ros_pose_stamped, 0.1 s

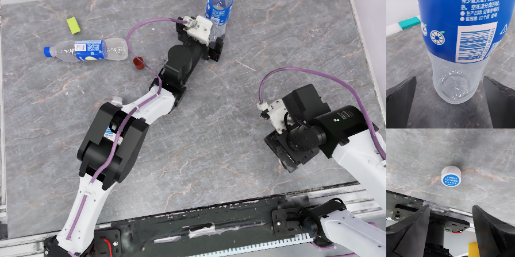R 172 -267 69, -2 1 -100, 50 -87 -1, 55. L 566 -97 47, 82 -57 -2, -57 -82 0, 85. Camera 157 11 741, 17 -4 -98, -11 -99 2
right_pose: {position: {x: 0.1717, y: -0.2668, z: 0.0691}, orientation: {x: -0.966, y: -0.257, z: 0.010, w: 0.005}}
right_gripper: {position: 0.0552}
left_pose: {position: {x: 0.5664, y: -0.0971, z: 0.0472}, orientation: {x: 0.681, y: -0.216, z: 0.667, w: 0.210}}
left_gripper: {position: 0.0848}

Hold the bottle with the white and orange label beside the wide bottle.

right_gripper: {position: 0.0541}
left_pose: {position: {x: 0.5166, y: -0.0632, z: 0.0905}, orientation: {x: 0.750, y: -0.230, z: 0.592, w: 0.187}}
left_gripper: {position: 0.0854}
